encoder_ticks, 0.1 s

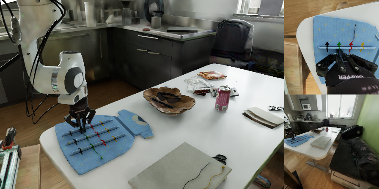R joints 31 23 11 -145 -22 169 140, 314 315 20, 1 1 -100, 98 20 1, 12. Camera 277 -510 572, 32 84 -44, 93 -36 0
2396,2314,2168,400,1794,3973,3645,12

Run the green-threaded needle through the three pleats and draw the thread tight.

2342,2255,2225,379,1835,3926,3607,20
